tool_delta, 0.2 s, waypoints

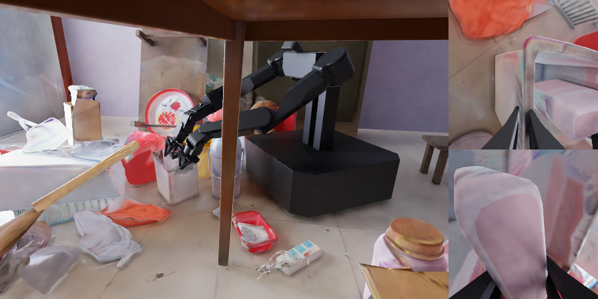R -288 528 1351, -52 84 -18, -64 -52 -57, 40. L -205 534 1220, -47 86 21, -59 -48 65, 10. Camera 731, 0 34 94, 100 0 0

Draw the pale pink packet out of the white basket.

R480557408497501500483 L499498501500500499495
